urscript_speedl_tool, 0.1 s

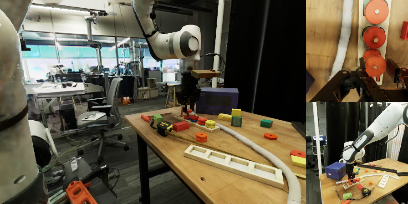R 156 188 665, 0 100 -1, -84 0 -54, 36. Camera 246, -1 22 98, 100 3 0

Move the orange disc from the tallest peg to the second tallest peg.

speedl(in_tool([-0.001, -0.002, 0.022, 0.00, 0.00, 0.00]), a=5)
rq_move(255)
